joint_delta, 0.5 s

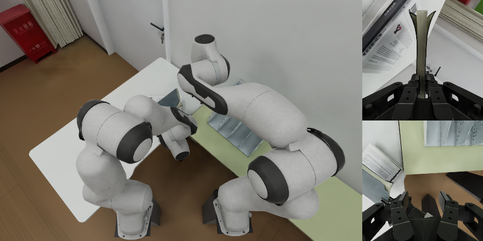R joints 16 -16 6 -127 1 110 24, 430 -78 387, -1 -2 -100, -74 -67 2, 50. L joints -12 7 -25 -154 121 117 30, 469 85 186, 91 25 -33, 11 62 78, 8. Camera -141 27 1154, 50 -2 -86, -3 -100 1

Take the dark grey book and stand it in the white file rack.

R528643514678506450346499 L499405491496408609397492
